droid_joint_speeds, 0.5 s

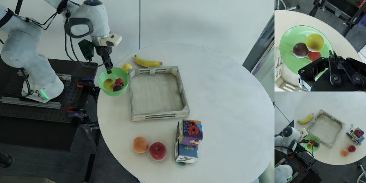R joints 6 -26 7 -169 -11 147 -7, 336 50 120, 9 -16 -98, -50 85 -18, 4. Camera 558 -606 872, -7 58 -81, 99 11 0

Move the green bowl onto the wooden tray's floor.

[0.01, 0.01, -0.03, 0.28, 0.05, -0.27, -0.08, 1.00]
